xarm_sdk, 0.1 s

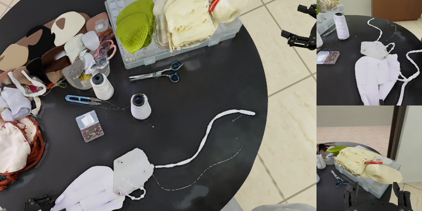R 358 -425 247, 89 37 -26, 38 -92 1, 70. L 332 273 13, -3 -86 -51, -100 5 -2, 31. Camera 178 61 943, 25 -16 -96, -54 -84 0
right.set_servo_cartesian([357.8, -424.6, 246.7, 178.7, -74.8, 23.7])
right.set_gripper_position(850)
left.set_servo_cartesian([332.0, 273.4, 13.4, -178.1, -59.4, -94.3])
left.set_gripper_position(370)

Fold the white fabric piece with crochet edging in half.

left.set_servo_cartesian([331.6, 270.5, 32.5, -177.6, -51.9, -94.7])
left.set_gripper_position(328)
